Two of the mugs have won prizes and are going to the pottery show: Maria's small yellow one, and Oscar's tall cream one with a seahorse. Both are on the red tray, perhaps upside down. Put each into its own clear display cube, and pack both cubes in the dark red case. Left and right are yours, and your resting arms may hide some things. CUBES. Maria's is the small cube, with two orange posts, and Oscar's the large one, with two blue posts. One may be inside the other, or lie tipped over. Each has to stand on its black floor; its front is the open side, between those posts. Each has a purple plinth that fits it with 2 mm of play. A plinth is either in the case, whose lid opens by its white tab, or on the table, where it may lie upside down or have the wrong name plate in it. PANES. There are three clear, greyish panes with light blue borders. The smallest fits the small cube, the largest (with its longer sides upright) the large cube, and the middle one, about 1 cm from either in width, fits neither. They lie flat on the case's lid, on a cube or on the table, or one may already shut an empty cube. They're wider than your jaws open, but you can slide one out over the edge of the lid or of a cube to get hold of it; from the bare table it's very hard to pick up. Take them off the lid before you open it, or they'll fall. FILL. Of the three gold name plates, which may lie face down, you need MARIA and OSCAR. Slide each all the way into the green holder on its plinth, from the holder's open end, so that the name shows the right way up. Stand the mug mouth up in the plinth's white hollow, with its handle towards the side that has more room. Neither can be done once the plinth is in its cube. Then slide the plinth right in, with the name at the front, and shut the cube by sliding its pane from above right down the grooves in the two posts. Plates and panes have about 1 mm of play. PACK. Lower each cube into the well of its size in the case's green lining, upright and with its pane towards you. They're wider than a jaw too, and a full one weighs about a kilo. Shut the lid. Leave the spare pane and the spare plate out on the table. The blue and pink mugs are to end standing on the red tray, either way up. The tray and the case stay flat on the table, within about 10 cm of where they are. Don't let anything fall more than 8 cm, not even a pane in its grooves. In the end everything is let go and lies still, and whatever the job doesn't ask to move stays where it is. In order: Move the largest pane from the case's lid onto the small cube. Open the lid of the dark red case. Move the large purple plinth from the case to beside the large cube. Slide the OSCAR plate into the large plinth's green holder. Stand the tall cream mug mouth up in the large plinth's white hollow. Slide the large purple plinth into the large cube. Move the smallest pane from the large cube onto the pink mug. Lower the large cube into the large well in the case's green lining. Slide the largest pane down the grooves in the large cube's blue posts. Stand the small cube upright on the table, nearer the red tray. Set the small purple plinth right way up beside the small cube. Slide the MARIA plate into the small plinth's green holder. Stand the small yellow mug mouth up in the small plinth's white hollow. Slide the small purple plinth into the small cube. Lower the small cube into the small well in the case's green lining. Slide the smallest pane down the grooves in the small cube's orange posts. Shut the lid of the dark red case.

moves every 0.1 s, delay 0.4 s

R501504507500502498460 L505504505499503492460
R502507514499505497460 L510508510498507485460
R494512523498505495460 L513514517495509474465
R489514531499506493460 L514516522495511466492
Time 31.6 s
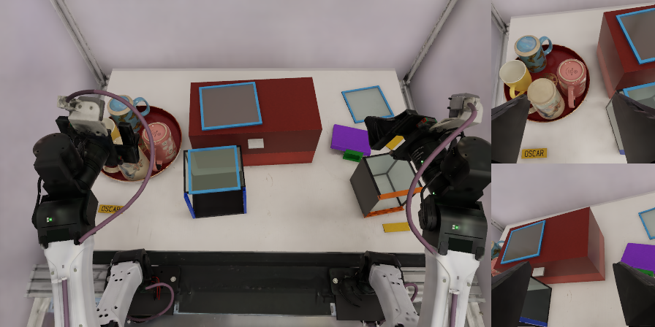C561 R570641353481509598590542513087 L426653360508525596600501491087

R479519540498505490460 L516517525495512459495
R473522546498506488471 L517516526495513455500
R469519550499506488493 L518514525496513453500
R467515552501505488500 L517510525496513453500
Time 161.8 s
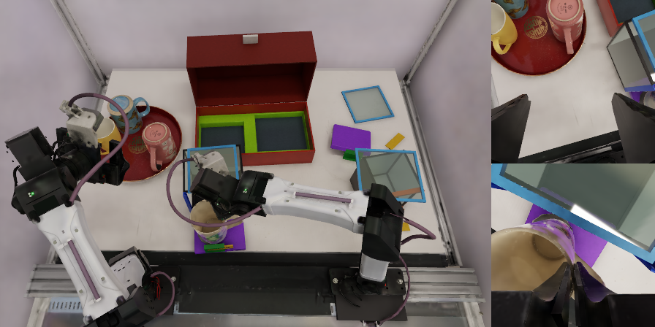C561 R481707335467583545585505553006 L418669352521557579597499475086

R496511503
R496511502
R496510503
R496510503
R496510502
R497510501
R498509500
R499508499
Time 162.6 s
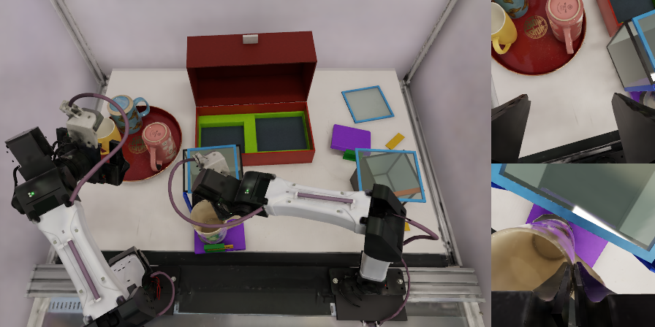C561 R481707335466582545585506553006 L418669352521557579597499475086

R501502498
R502502498
R502502498
R502502498499500498531
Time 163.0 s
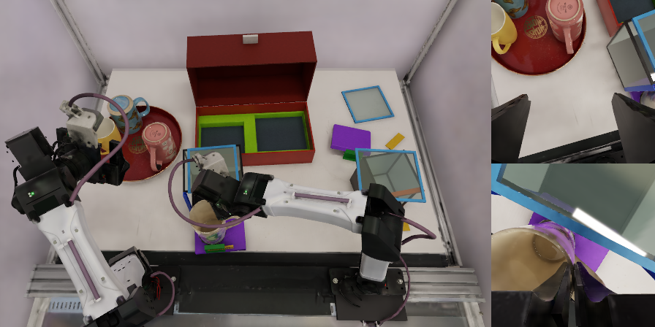C561 R480709336465582546585506552006 L418669352521557579597499475086

R502502498499500498531
R502502498499500498527
R504502497499499497500
R505501497499499497500
R505500497499499497500
R504500498499499497500
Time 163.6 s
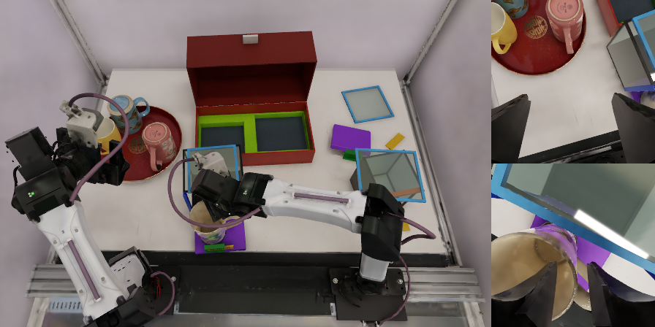C561 R479709336465581546585508552034 L418669352521557579597499475086

R503499498
R502499499
hold
hold
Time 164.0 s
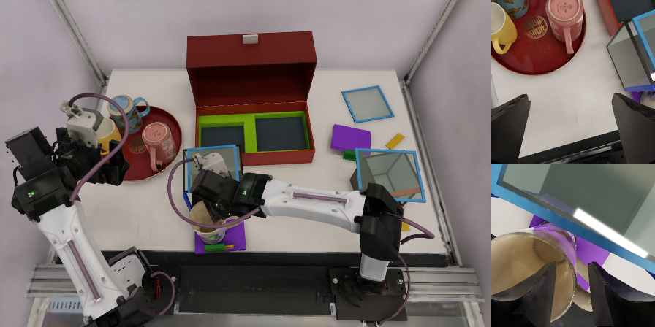C561 R480710336466582546585507552035 L418669352521557579597499475086

hold
hold
hold
R503493499500499499500
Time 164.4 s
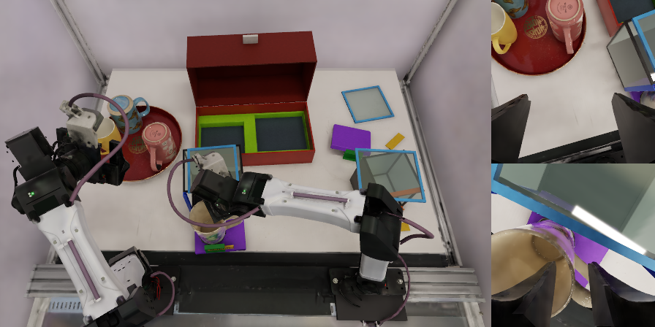C561 R481709335467583545585506552035 L418669352521557579597499475086

R506486499500499498500
R507477499499499497500
R507471499
R506473500499500497500
R507480501499500495500
R505483502500500497500
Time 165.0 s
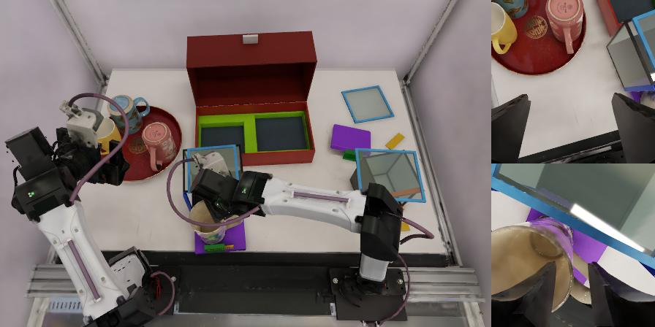C561 R481708335468583545585505552035 L418669352521557579597499475086

R503484503501501500500
R504490502
R503493503
R503495503
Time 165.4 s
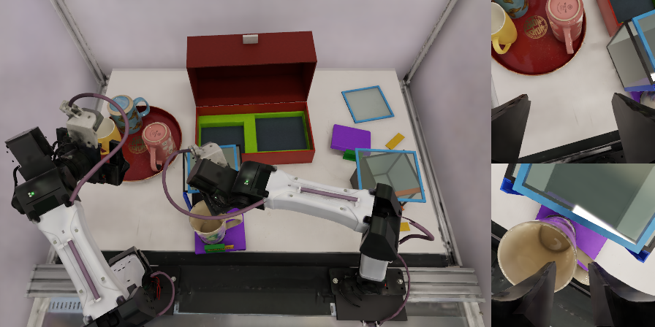C561 R480698335467583545585506553035 L418669352521557579597499475086

R503495503
R502495503
R502495503
R502495503
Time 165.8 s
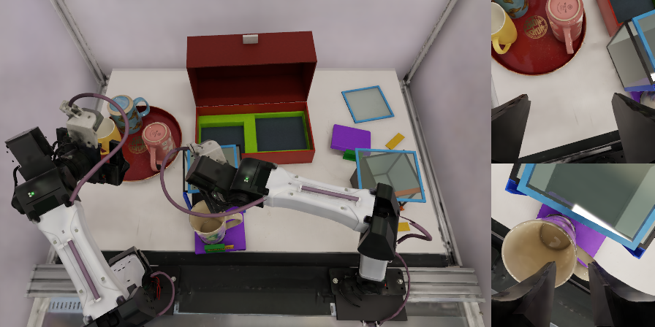C561 R481696335467583545585505553035 L418669352521557579597499475086

R502495503
R502495503
R502496503
R501496502
R501496501
R501496501
R501496500
R500497500
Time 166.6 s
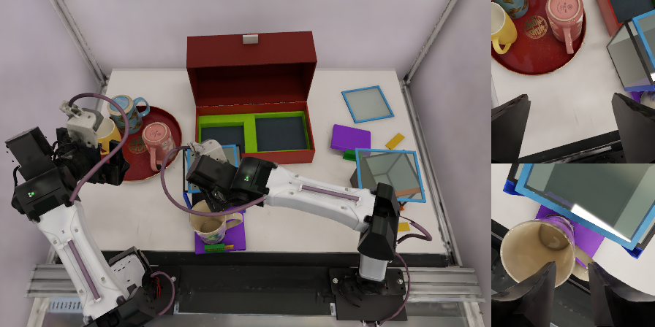C561 R481696336467583545585505552035 L418669352521557579597499475086

hold
hold
hold
hold
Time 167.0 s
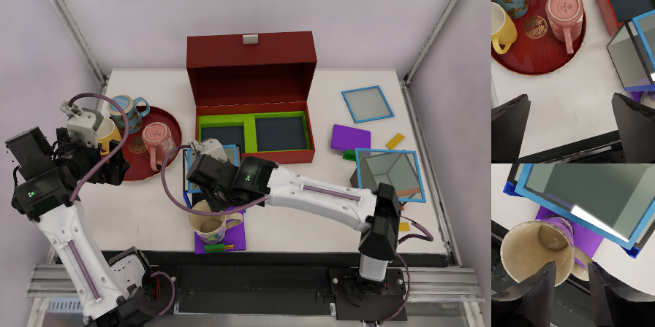C561 R481695336467583545585505552035 L418669352521557579597499475086

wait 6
R500498492505497499465
R500494484511494500465
R500495468518489497476
R500497453522484496500
R496506443526479494500
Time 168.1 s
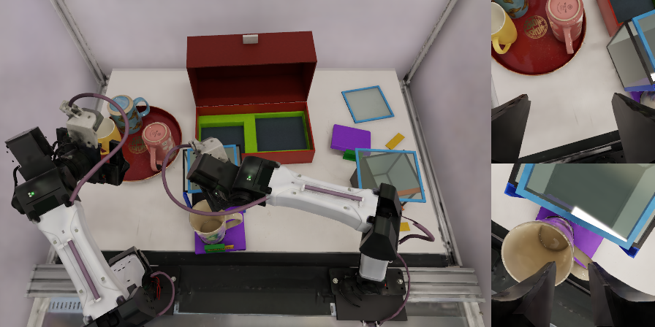C561 R481694336467582546585505552030 L418669352521557579597499475086

R492516442529476493500
R486540451532474490500
R481559461533473489500
R479570476533473489500
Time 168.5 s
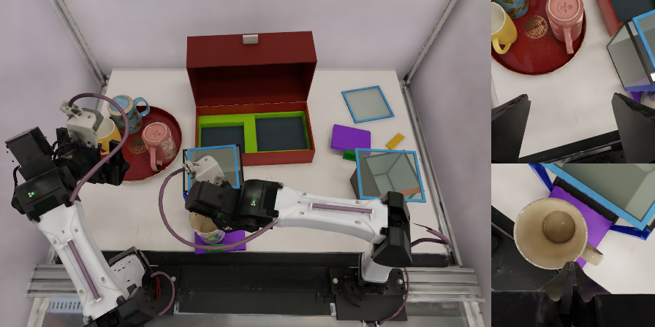C561 R481692324462576553578496562000 L418669352521557579597499475086

R477574486532474490500
R480576490531474489500
R482574489530473489500
R488563498521479491500
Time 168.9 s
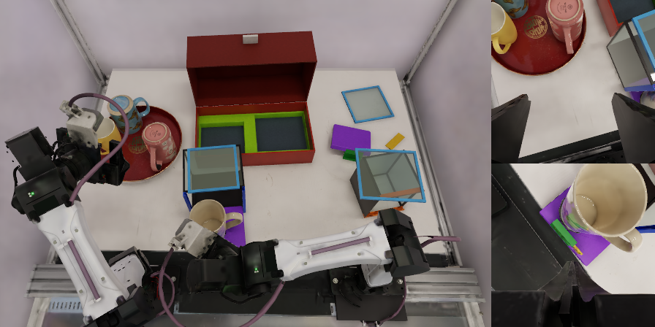C561 R479704305452565559555470578000 L418669352521557579597499475086

R492553507513485493500
R495531520507493496500
R497517526504497497500
R500512520502498497500
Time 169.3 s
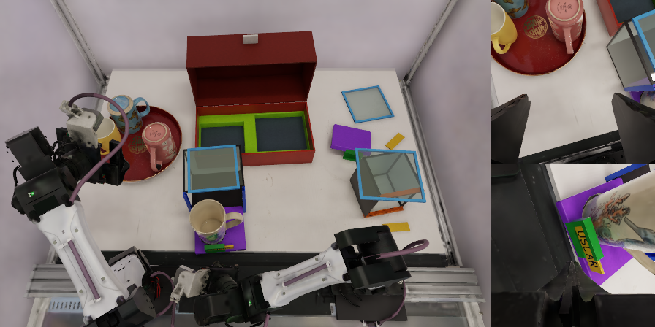C561 R477729301445557562527442577000 L418669352521557579597499475086

R503513510501497497500
R505515501500496496500
R506516499500496496500
R506516499499497496500
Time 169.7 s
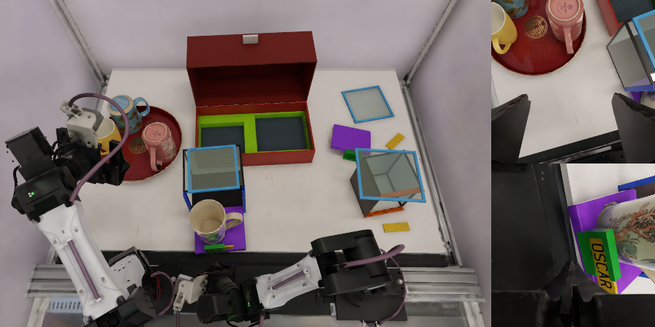C561 R474736307443553563520434573000 L418669352521557579597499475086

R507517499499497496500
R506515499499498496500
R504511500499499497500
R501506500
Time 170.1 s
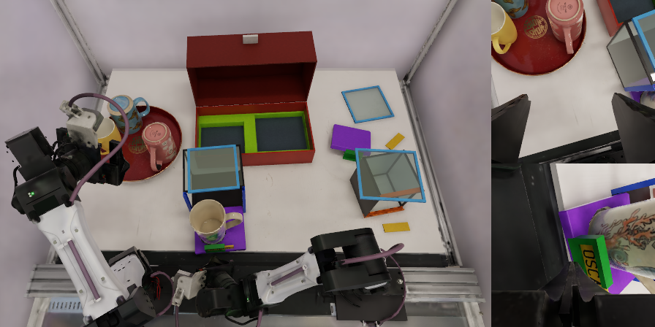C561 R474735308442552563519434572000 L418669352521557579597499475086

hold
hold
hold
hold
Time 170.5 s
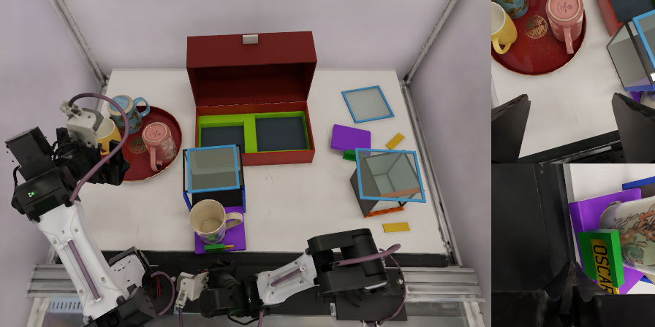C561 R475739307443555561515434573000 L418669352521557579597499475086

R499499506
R497498511501501501500
R496495516
R495493519500500503500
R496492520
R496491520500499503500
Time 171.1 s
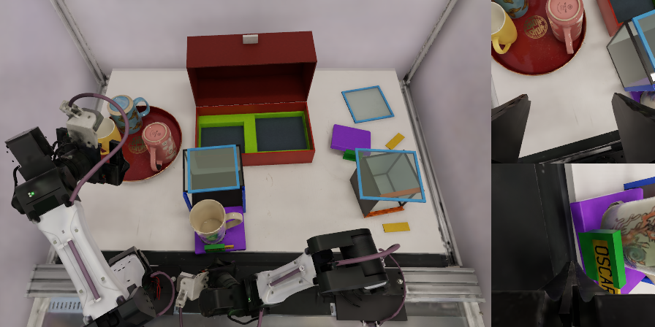C561 R475739308443555561515434573000 L418669352521557579597499475086

R496489523
R496487527502500503500
R497488529502501502500
R498490529
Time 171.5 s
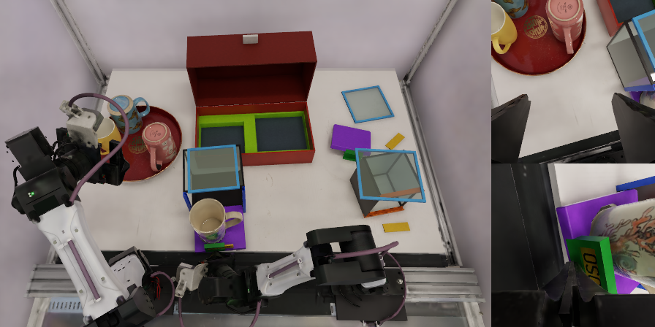C561 R474740313443555561516435574000 L418669352521557579597499475086

R498492528502501501500
R497494527
R494491527503500502500
R491488528503500503500
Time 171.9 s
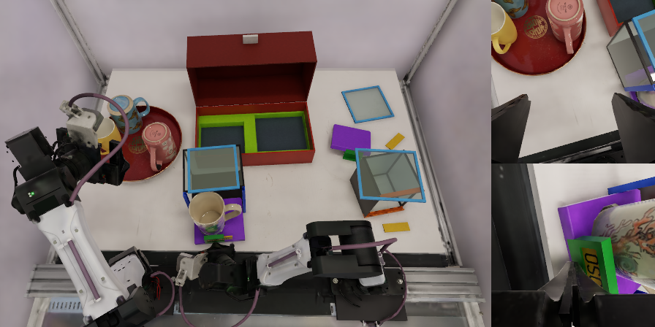C561 R474740320443555561516435574000 L418669352521557579597499475086

R491489529503500503500
R491489529503500502500
R491489530503501502500
R491489530503501502500
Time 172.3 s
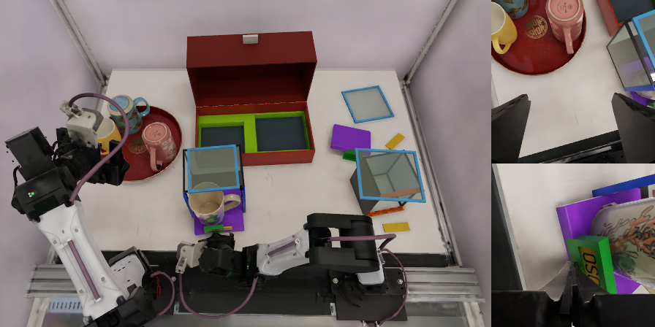C561 R473739327443555561516435574000 L418669352521557579597499475086

R489487529503501503500
R489486528503500504500
R488486522503500504500
R488485521503500504500
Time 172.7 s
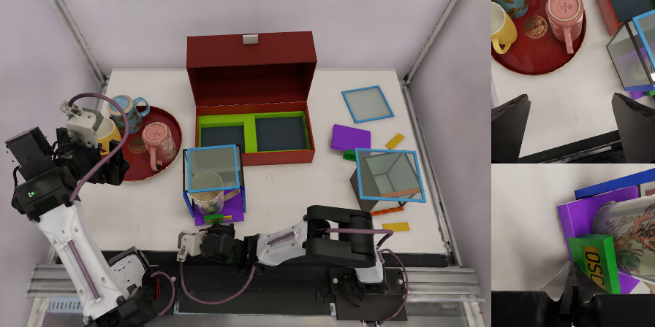C561 R474740335444556561515434574000 L418669352521557579597499475086

R488485519502501504500
R488485519502501504500
R488485517502501505500
R491488515502501504500
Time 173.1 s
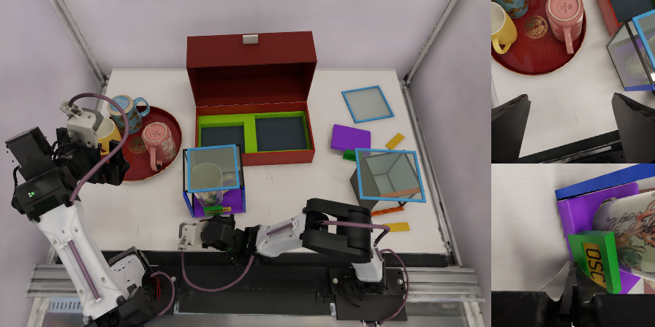C561 R474740340444556561515434574000 L418669352521557579597499475086

R493490513502501503500
R495492513502501502500
R497493514502502502500
R497492514503502502500
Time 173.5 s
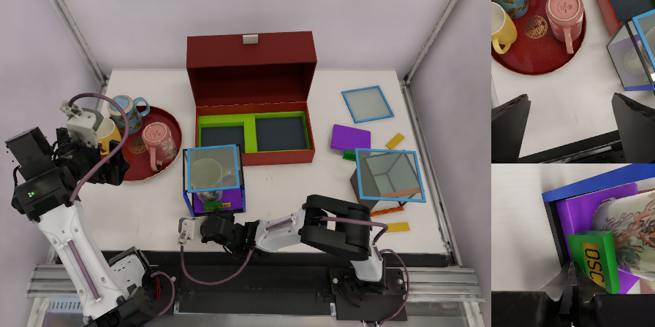C561 R473739343444556561515434574000 L418669352521557579597499475086

R497492513503503502500
R497491513503503502500
R497491512503503502500
R497491512503503502500
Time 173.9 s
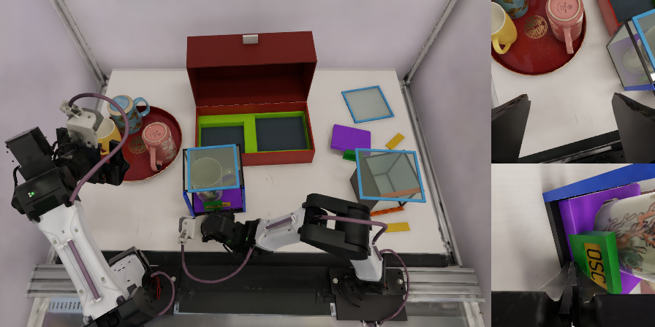C561 R473740344443557560514435574000 L418669352521557579597499475086

R497492512503503502500
R497491512503503502500
R497492510502503502500
R498492507502502502500
R498492504502502502500
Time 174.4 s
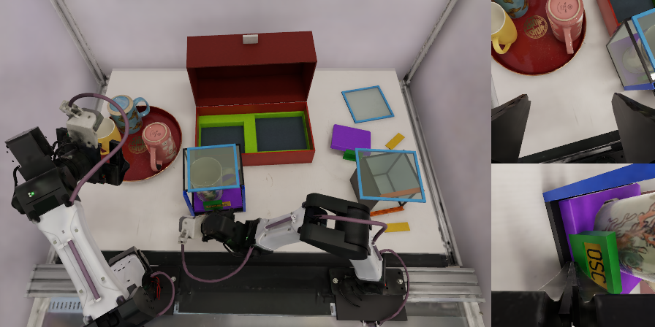C561 R473740344443556560514434574000 L418669352521557579597499475086

R497493502
R497493502
R497493502
R498494501
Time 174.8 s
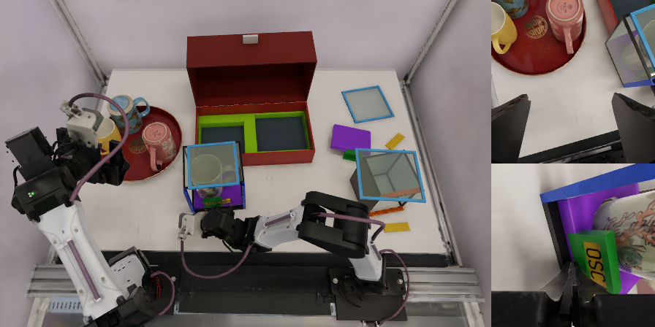C561 R473740346444556561515434574000 L418669352521557579597499475086

R498495500
R498497499
R498497499
R498497499
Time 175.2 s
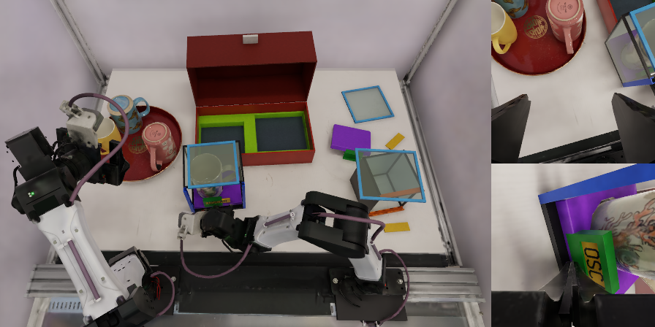C561 R473739347445555562516433573000 L418669352521557579597499475086

R498497499
R498497499
R499497499
R498497499
R499498499
R498498499
R499498499
R499498499
R505497492499501500500 L509500507498501491460
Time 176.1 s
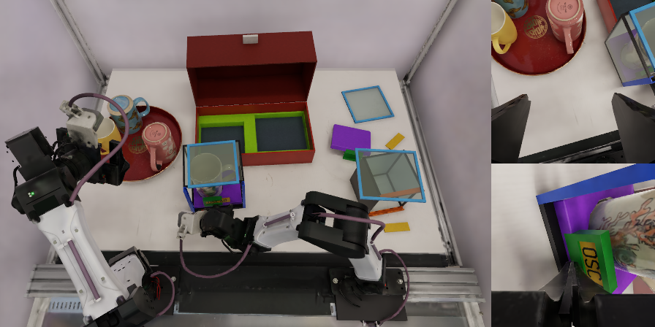C561 R473739347445554563516433572000 L418669352521557579597499475086

R512496484499502498500 L518500514497502483460
R515494475499503497500 L521506515495501472460
R519495467498502495500 L521510514495500465487
R522484463494504497500 L519516511494498458492
R527475464491507497500 L519517508493498454500
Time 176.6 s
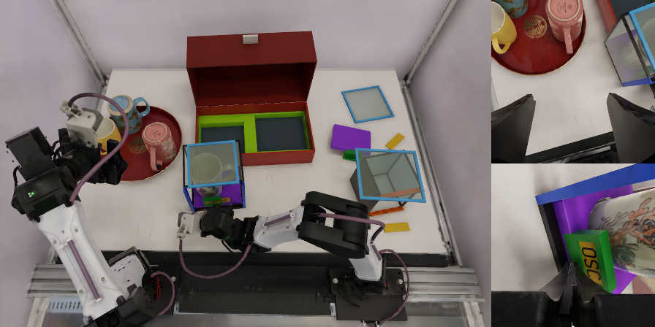C561 R473738347445554564517432571000 L419669352522557579597497475062

R533462473489511500500 L519515508495498453500
R535451480488514503500 L519513509496499452500
R533446484487515505500 L518514509496499453500
R533449485487516504500 L517513509497500453500
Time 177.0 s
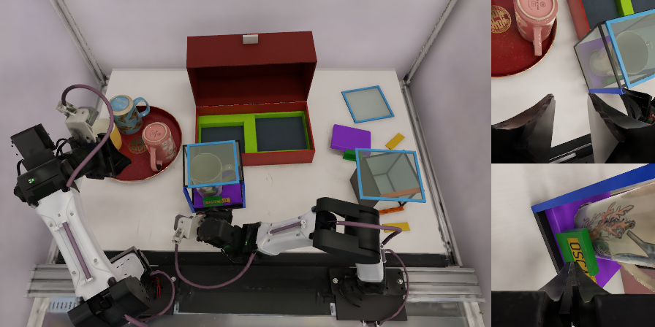C561 R473728341445548568525432568000 L423677356537556574591465480036

R536455493484519506500 L516509507498501458500
R538461502482523507500 L514505505499501462500
R539482519477528509500 L513500503500502469500
R538500533473531511500 L512498501500503475500
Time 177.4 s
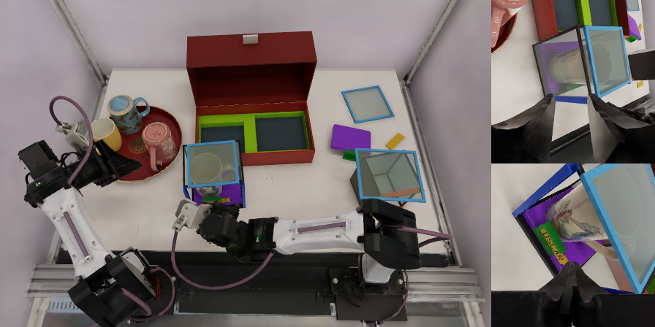C561 R477705338448544573544441568000 L427687358555542572567427491036

R541522545471535512500 L510495500501503480500
R539537545469535512500 L508494500501503484500
R532550543468534513500 L507496499500503486500
R527555542468533514500 L506497498500503488500
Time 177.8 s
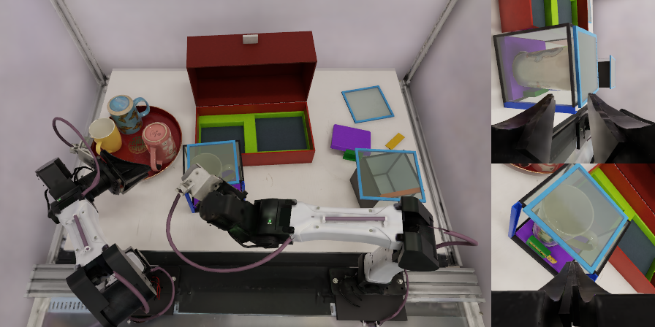C561 R482684341455543578570462561000 L431696359565525572535406501036

R514556526475522509500 L506498498499503490500
R501555510481512505500 L507498497499502491500
R494547491486502500500 L503497499500500494500
R492539484488497498500 L500498501500498496500
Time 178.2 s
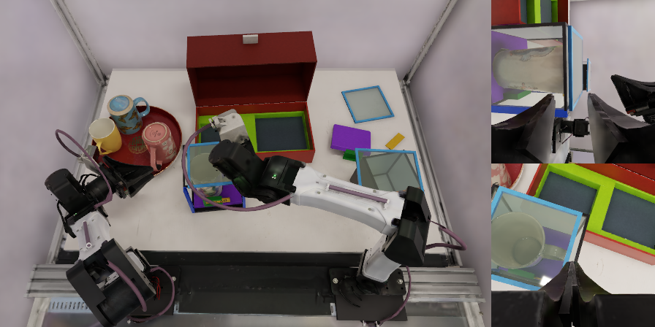C561 R493684365480552583596493527000 L433699359567514573515401505036

R495533483489496496500 L499497501
R497532483489495495500 L499496501
R498533483489495494500 L500498500
R498533483489495494500
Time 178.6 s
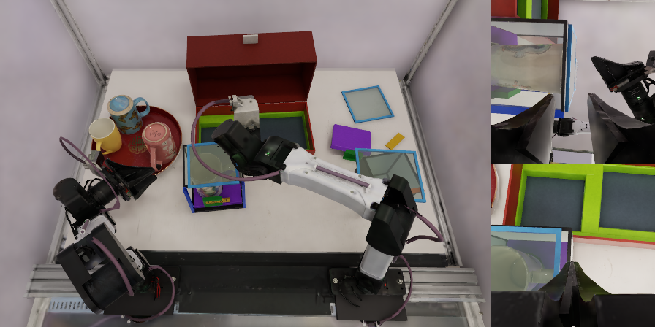C561 R495689372487557581599503513000 L434700359568510573505401509036

R499532484490495494500
R502528487491496494500
R505518491494498495500
R504507496497499497500
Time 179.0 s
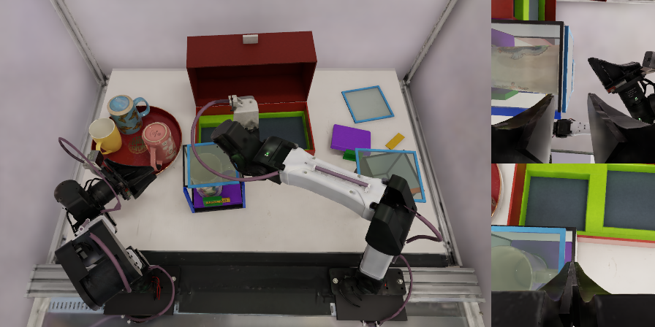C561 R493690371486557581599505514000 L434699359567509573505400508036

R503499499
R501497501
R501497502
R500496502
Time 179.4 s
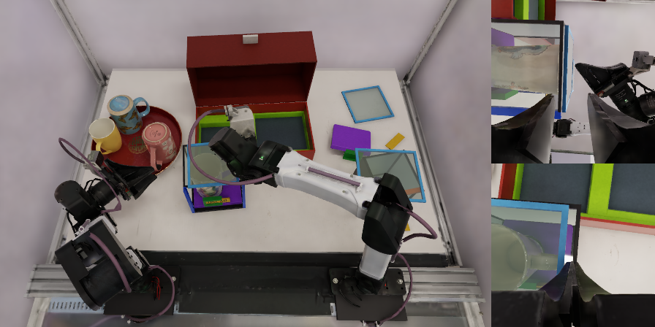C561 R493698367486565575598501518000 L434699359567509573505400508036

R500496502
R500496502
R500496502
R500496502
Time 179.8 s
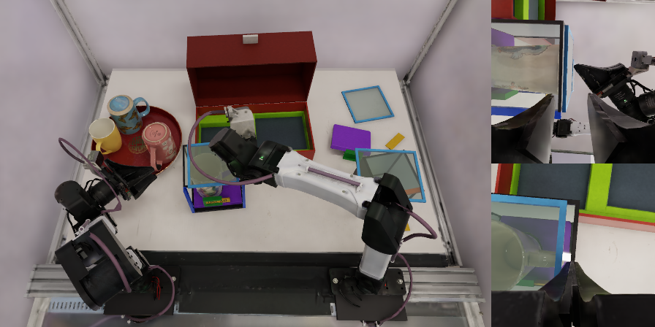C561 R494698367487566574598500518000 L434699359567509573505400507036

R500496502
R500496502
R500496502
R500496502
R500496501
R500496501
R499497501
R500497502
R500497502
R498498502502500502500
R495500502502500503500
R496503501
R499508500500500500500
R502511499
R503512498
R503511498
R503511498
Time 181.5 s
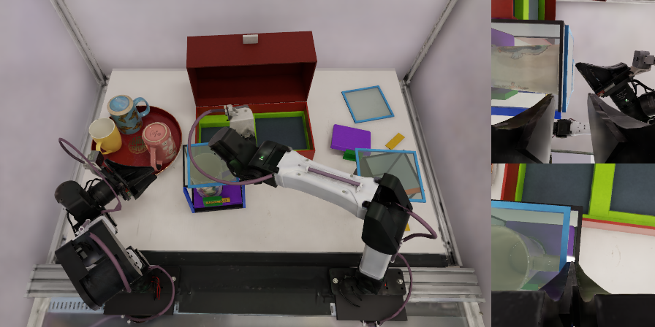C561 R493697368485564576598502517000 L434699359567509573505400508036

R503509498
R503510498
R503508498
R502505499
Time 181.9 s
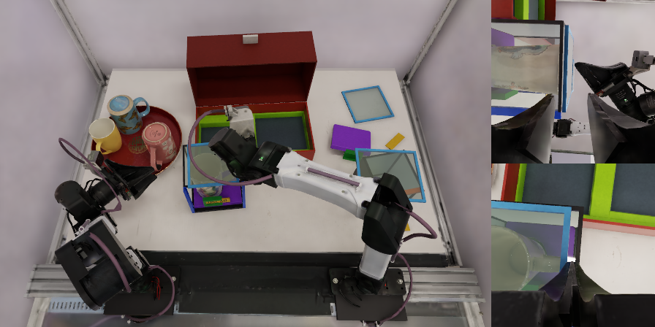C561 R492698368485564576598503517000 L434699359567509573505400508036

hold
hold
hold
hold
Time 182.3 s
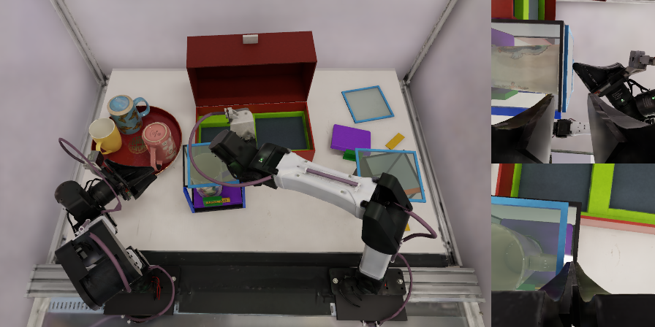C561 R493700368486564575598501517000 L434699359567509573505400508036

R496500497500500498500
R492500494499500496500
R488499494500501496500
R483499496500501497500
R482499498
R481499498
R480499498
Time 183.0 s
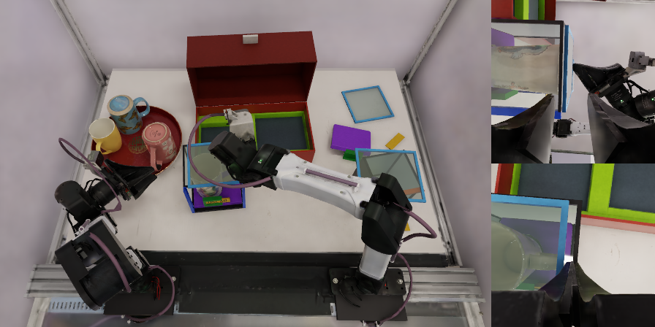C561 R492700367487564575598499518000 L434699359567509573505400508036

R481499497
R484500497
R487502498
R488502499498501501500
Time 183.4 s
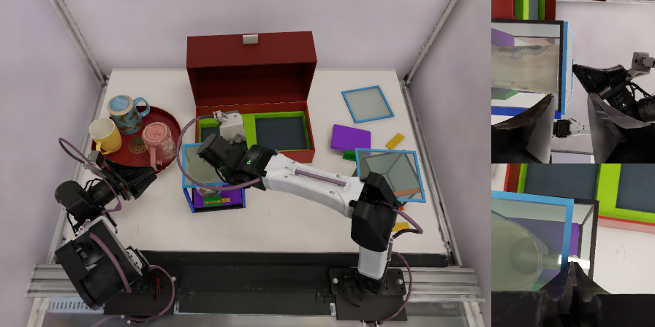C561 R488700366488564576598497518000 L434699359567509573505400508036

R487503500
R486503500498500502500
R486503500498500502500
R489503499498499502500
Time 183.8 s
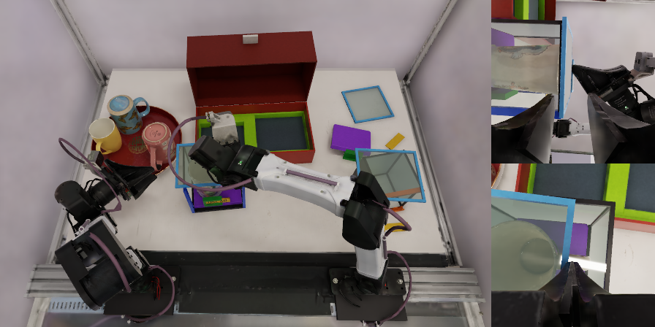C561 R484700366488564576598497517000 L434699359567509573505400508036

R490503498498499502500
R491503497497499502500
R491503497497499502500
R491503497497499502500
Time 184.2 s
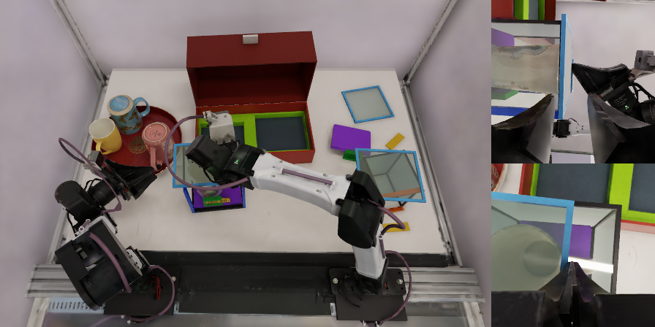C561 R482700367488564576599498517000 L434699359567509573505400508036

R491503497497499502500
R492503497
R494503497
R497503497
R499503497
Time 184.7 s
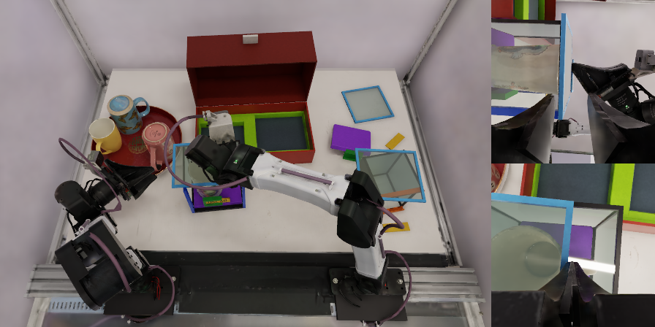C561 R482700367488564576599499517000 L434699359567509573505400508036

R500503497
R501503498
R501503498
R501503498
